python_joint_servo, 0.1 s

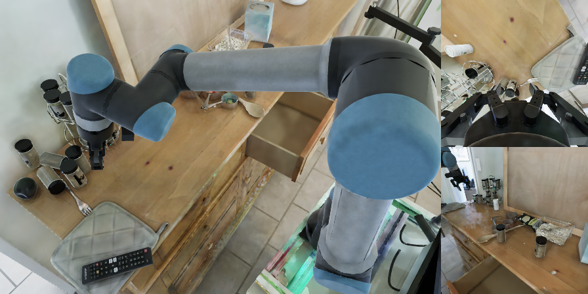R joints -158 -79 96 -125 -91 147, 536 356 459, 29 10 -95, -79 58 -18, 68. Camera 3 480 1054, 42 -46 -78, -73 -68 0
arm.servo_j([-2.761, -1.372, 1.669, -2.180, -1.583, 2.563])
arm.gripper.move(0.068)

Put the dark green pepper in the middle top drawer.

arm.servo_j([-2.753, -1.347, 1.650, -2.197, -1.590, 2.557])
